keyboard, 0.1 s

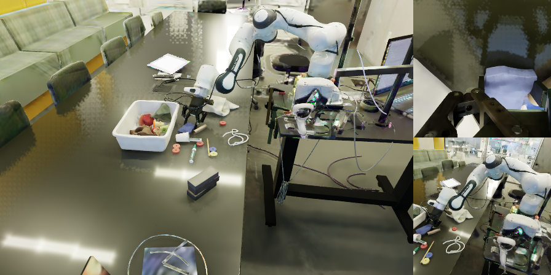R -89 815 1268, -30 83 -47, 89 7 -44, 62. Camera 833, 0 58 82, 100 0 0

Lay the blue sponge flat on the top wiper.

> x41
